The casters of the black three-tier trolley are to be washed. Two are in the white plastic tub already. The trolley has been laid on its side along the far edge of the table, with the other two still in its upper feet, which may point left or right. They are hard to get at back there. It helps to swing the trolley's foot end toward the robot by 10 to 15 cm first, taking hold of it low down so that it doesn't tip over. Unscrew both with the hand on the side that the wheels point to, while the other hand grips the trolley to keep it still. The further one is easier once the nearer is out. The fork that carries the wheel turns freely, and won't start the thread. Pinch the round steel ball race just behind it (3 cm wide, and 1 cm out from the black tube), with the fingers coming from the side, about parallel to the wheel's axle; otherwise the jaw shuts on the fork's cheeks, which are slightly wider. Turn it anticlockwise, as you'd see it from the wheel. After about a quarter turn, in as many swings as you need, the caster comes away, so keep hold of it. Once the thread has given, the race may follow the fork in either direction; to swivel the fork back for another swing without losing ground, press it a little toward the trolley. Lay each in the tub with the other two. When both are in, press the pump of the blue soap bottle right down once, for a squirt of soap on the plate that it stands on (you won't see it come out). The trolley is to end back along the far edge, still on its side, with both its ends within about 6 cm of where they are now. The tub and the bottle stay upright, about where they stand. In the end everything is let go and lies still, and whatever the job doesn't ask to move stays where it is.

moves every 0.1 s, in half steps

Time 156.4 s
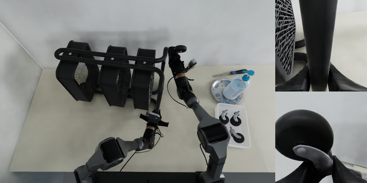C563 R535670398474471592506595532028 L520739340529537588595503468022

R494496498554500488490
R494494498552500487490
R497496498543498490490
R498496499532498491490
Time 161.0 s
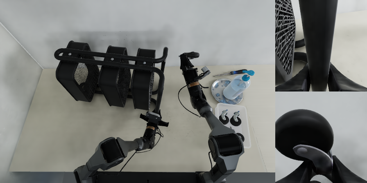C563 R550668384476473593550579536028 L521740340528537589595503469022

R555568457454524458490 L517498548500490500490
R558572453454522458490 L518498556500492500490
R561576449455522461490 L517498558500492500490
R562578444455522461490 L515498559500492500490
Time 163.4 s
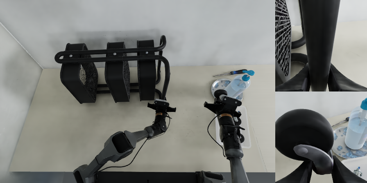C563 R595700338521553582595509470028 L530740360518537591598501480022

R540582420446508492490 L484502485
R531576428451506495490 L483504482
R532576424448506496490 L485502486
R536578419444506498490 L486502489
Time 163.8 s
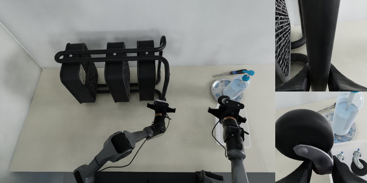C563 R602707330527565571594497467028 L529740359519537591598501479022

R526568429452504501490 L487502490
R526570429448504503490 L487502490
R527576428442504507490 L487502490
R530582420434504511490 L487502490
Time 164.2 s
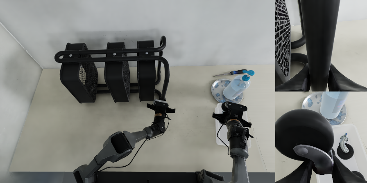C563 R609713322531577556593487467028 L529740359519537591598502479022

R528582416430504513490 L488502496
R523578417432502517490 L487502498502494501490
R519576419433500519490 L488500499502494501490
R515572421434498525490 L488502499502494501490
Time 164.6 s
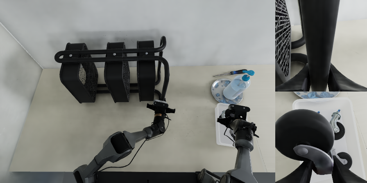C563 R616722314528590533594481471028 L529740358519537591598502479022

R511568423434496528490 L488500499502494501490
R497550435449498524490 L488500499502494501490
R491546438452498527490 L488500499502494501490
R489542439454498528490 L488500499502494501490
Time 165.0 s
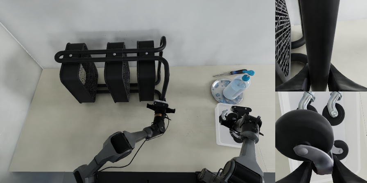C563 R621728309521597514596482476028 L529740358519537591598502479022

R486540442455498526490 L488502499502494501490
R482536444457496527490 L488500499502494501490
R480532447460498527490 L488500499502494501490
R479528449461498528490 L488500499502494501490
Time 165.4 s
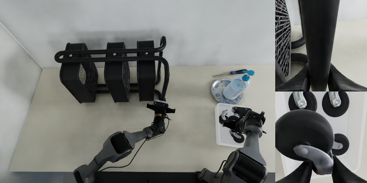C563 R623732307515599502597486481028 L529740358519537591598502479022

R476526449464498528490 L488500499502494501490
R475522451468498526490 L488500499502494501490
R472520451468498526490 L488500499502494501490
R473520452467498527490 L488500499502494501490
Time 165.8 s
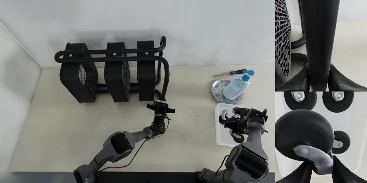C563 R625735305509599495598490485028 L529740358519537591598502479022

R472516454468500526490 L488500499502494501490
R468512456473502522490 L488500499502494501490
R466508459478502519490 L488500499502494501490
R466504459480502517490 L488500499502494501490
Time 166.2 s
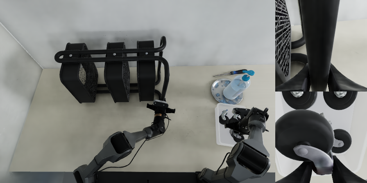C563 R625736305507599491599492486028 L529740358519537591598502479022

R466504459480502517490 L488502499502494501490
R467504460480502517490 L488500499502494501490
R469504464481502516490 L488500499502494501490
R474502471485502514490 L488500499502494501490
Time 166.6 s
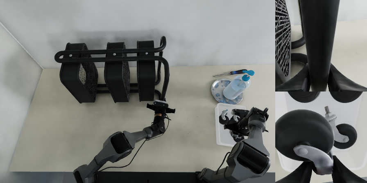C563 R623737302502599486599496486028 L529740358519537591598502479022

R481500478488502509490 L488500499502494501490
R488500486494502505490 L488500499502494501490
R494500491 L488500499502494501490
R498502496 L488500499
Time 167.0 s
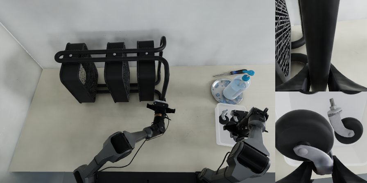C563 R621736300500598483599498485028 L529740358519537591598502479022

L488500499502494501490
L488500499
R496518499498500503490 L490500500
R493534500 L491500498
R493554502496502505490 L494500501502498501490
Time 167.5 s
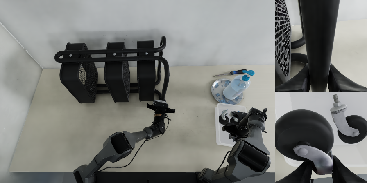C563 R620739299497598480599500485028 L529740358519537591598502479022

R495560506 L496500499
R499550512500500500490 L497500500
R500544510 L497500500500498500490
R501538508 L497500500
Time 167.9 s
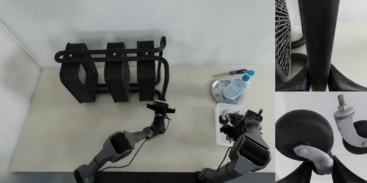C563 R620748299495597478599501484028 L529740358519537591598502479022

R501536508 L498500499
R501526508
R502522511
R500520510
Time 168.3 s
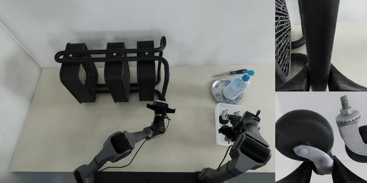C563 R620752299495597478599501484028 L529740358519537591598502479022

R500520510
R501522508
R501520508
R501516508
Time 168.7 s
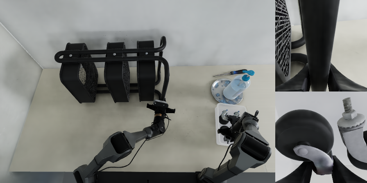C563 R619755299495598478599502484028 L529740358519537591598502479022

R500512507
R500508507503498500514
R500506507503498500512
R501504508502498497509
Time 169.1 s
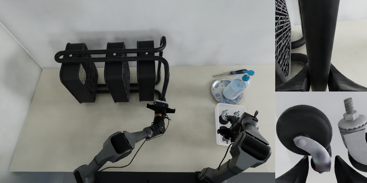C563 R619755299495598478599502484039 L529740358519537591598502479022

R501504508
R501504508
R501504506
hold
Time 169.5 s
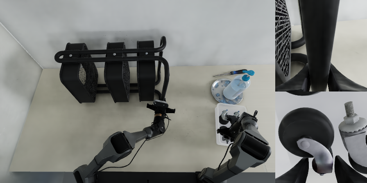C563 R619756300496598479599501484039 L529740358519537591598502479022

hold
hold
hold
hold
R500480500 L500500500500500500534
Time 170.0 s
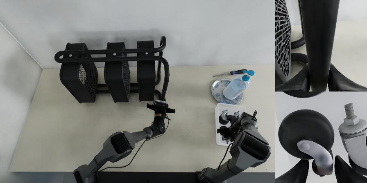C563 R619756300496598480599501484039 L529740358519537591598502479025

R500460500 L500500500500500500534
R500432500 L500498497500500500526
R503410502504500498500 L508492493502504501507
R505414504 L509490492
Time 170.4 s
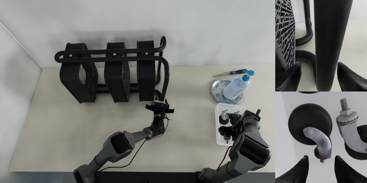C563 R619748300496598480599500484039 L526741358516538591598502482054

R504412505513504492461 L505480466
R502408507522508487461 L503468442501506498500
R502422507521508488477 L508464446502506497500
R504426508524510485500 L507460440504506495500
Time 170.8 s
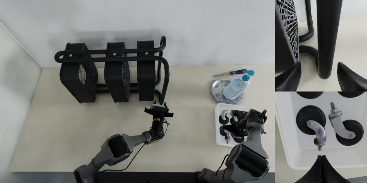C563 R620735301503599489598495482000 L525739351516538591598504481054

R504424511526512485500 L502458431504506495500
R504432511526512485500 L501462438501504496500
R506428519529512484500 L505466446501504496500
R510420527533512483500 L505470454501504496500
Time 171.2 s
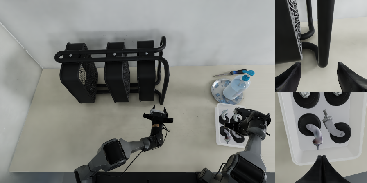C563 R620725303511599501597490476000 L523734342516538591598503481054

R510430527531512486500 L507476465502504497500
R514426538534510485500 L508482479502506497500
R517420548535510484500 L513484490502506497500
R517418550534508485500 L514486495501506496500
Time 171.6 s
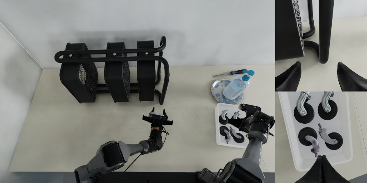C563 R622716308518597515594487469000 L522733339516538591598503482054

R518418559535508487500 L515486496501506496500
R518420566534506488500 L515486496502506497500
R517418573534506488500 L515488496502506497500
R513438555526504492500 L515490496
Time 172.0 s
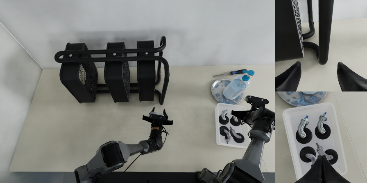C563 R625705317525592529592486464000 L522732338517537591598502481054

R514446558524504495500 L512492497
R517452568524504495500 L510496497
R520446580526504495500 L507498498
R516454562521504496500 L506500499
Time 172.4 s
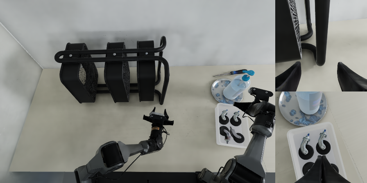C563 R628699327528588537591488460000 L523731338518536591598502480054

R516458565520502497500 L504500498
R519458572520502497500
R522454584522502497500
R516460565520502497500
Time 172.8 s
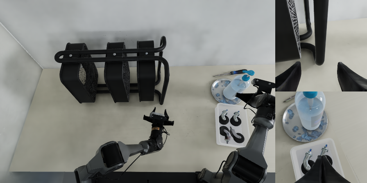C563 R631695338530585544590490458000 L524732338519537591598502479054

R515464566520502497500
R516464575521502498500
R521460588523502500500
R515466566518502499500
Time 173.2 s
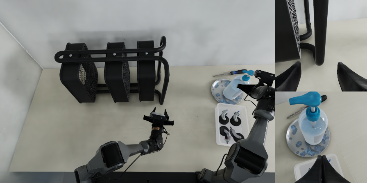C563 R634693349530581550590493456000 L524731338519537591598502479054

R515468564518500499500
R516470565518500499500
R517470568518500499500
R513472560517500498500
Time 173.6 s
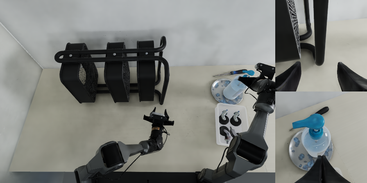C563 R637691359531578555590496456000 L524731338519537591598502479054

R510472550514500498500
R509472542514500498500
R507474533514500498500
R506476529511500498500
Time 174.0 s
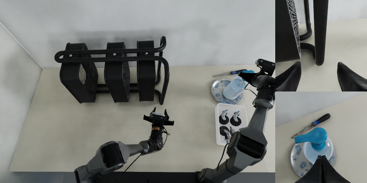C563 R638691364531576557589497455000 L524731338519537591598502479055

R505476526511500498500
R504476525511500498500
R503476522511500498500
R505476524511500498500
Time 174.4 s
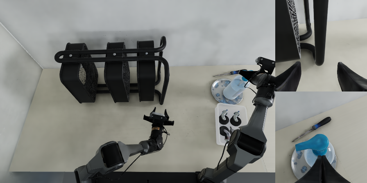C563 R639690367531575559589498455000 L524731338519537591598502479055

R503476520510500497500
R500476513508500499500
R500476510507500498500
R500476507507500498500
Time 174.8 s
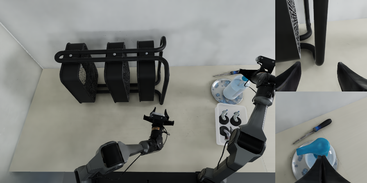C563 R639690369531574560589499455000 L524731338519537591598502479055

R501478506507500498500
R499480504506500499500
R499482504
R500486503
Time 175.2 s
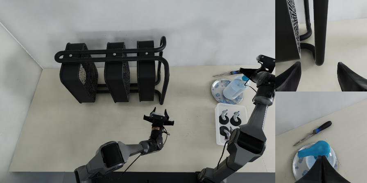C563 R639688370532573561589499455000 L524731338519537591598502479055

R499492502
R500496500
hold
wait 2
R504500511
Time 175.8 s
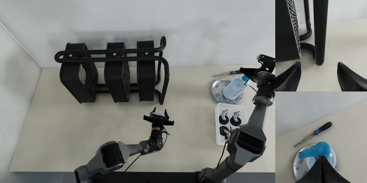C563 R639687370532572562589500455000 L524731338519537591598502479055

R512502521
R519512534494500501500
R523524542490500503500
R517536530489500504500
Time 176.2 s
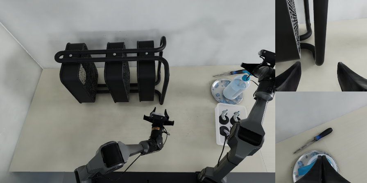C563 R643687377532571562589500455000 L524731338519537591598502479055

R512542514492500504500
R504552498489500504500
R499556492488500506500
R495570486482500507500
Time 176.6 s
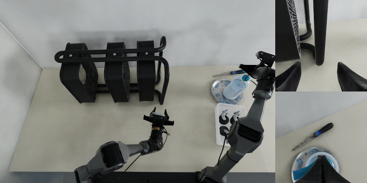C563 R643693377530575559589500455000 L524731338519537591598502479055

R493578482478500509500
R491592478476500512500
R491606476473500512500
R489608474472500514500
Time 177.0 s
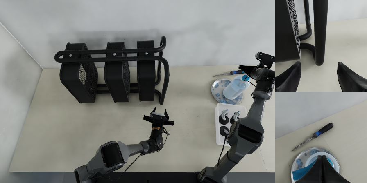C563 R643694377530574560589500455000 L524731338519537591598502479055

R490614473472500514500
R489618472469500514500
R488620469468500516500
R488622469465500516500
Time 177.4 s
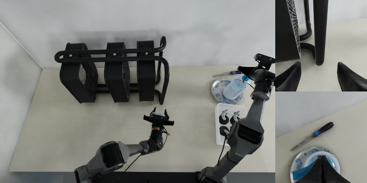C563 R643697377531574560589500454000 L524731338519537591598502479055

R487622468465500516500
R485624466465500516500
R487626465465500516500
R487626465465500516500
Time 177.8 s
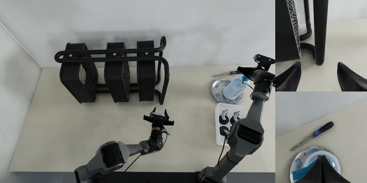C563 R643698377531574560589500454000 L524731338519537591598502479055

R485626464464500518500
R485626464464498518500
R485626464464498518500
R485626464464500518500
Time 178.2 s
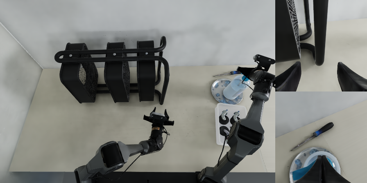C563 R643698377531573561589500455000 L524731338519537591598502479055

R485626464461500518500
R485626464461500518500
R485626464463500519500
R485630464460500520500
R485628464461500518500
R487608468467500517500
R489590472471500516500
R494550481480500510500
R499510492488500506500
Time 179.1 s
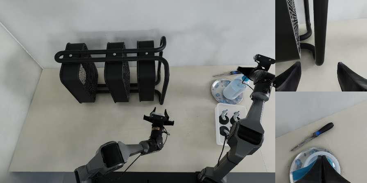C563 R643697377531573561589500455000 L524731338519537591598502479055

R501484498493500502500
R503462502498500499500
R497460490
R491458478
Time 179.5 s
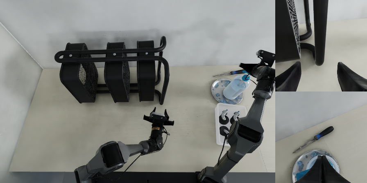C563 R642690378531573561590500456000 L524731338519537591598502479055

R483472457496500502540
R477478445497500500540
R478482443497500500540
R485486454498502499528
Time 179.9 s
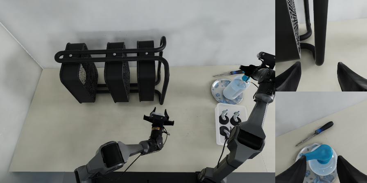C563 R638686371530574560589500455051 L524731338519537591598502479055

R489492462501502498514
R493494467
R495494474
R497494478
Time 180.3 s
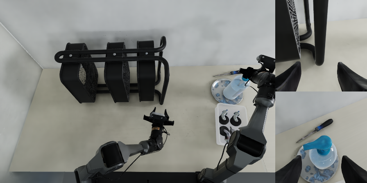C563 R636685366530574560589500455059 L524731338519537591598502479055

R497496478
R497496478
R497496478
R499496482
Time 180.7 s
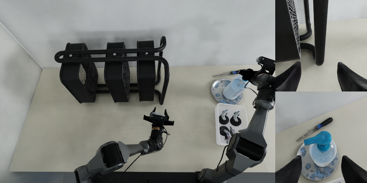C563 R635685364530574560589500455059 L524731338519537591598502479055

R502498487
R504498491
R504500491
R504500491
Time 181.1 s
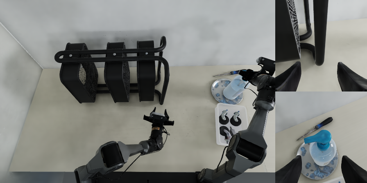C563 R635684363530574560589500455059 L524731338519537591598502479055

R505500494
R504500495
hold
hold
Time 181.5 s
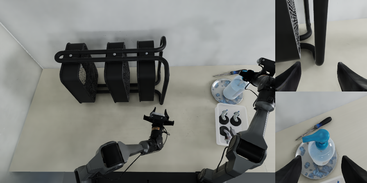C563 R635684362531574560589500455059 L524731338519537591598502479055

hold
hold
hold
hold
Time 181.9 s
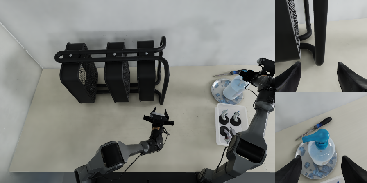C563 R635684362531574560589500455059 L524731338519537591598502479055

hold
hold
hold
hold
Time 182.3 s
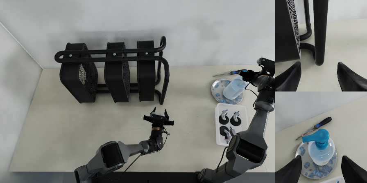C563 R635684362531574560589500455059 L524731338519537591598502479055

hold
hold
hold
hold
